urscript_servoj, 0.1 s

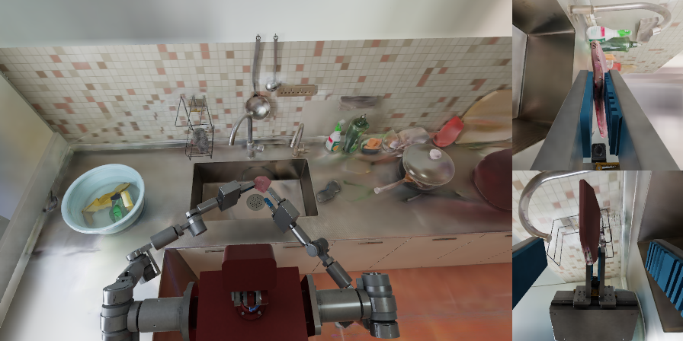R joints 106 -86 57 82 -134 1 65, 486 -98 343, 84 54 4, -6 17 -98, 74. L joints -120 -79 155 -87 -17 12 -102, 539 -20 355, 52 -83 -18, 5 -18 98, 8. Camera -97 -2 1413, 56 -3 -83, -5 -100 1
servoj([1.8439, -1.5051, 0.9945, 1.4300, -2.3372, 0.0120, 1.1430]) # right
rq_move(0) # right
servoj([-2.0997, -1.3862, 2.6966, -1.5133, -0.2904, 0.2107, -1.7807]) # left
rq_move(228) # left

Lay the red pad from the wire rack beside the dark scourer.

servoj([1.9306, -1.6134, 1.0880, 1.3730, -2.3876, 0.1657, 1.0830]) # right
rq_move(255) # left
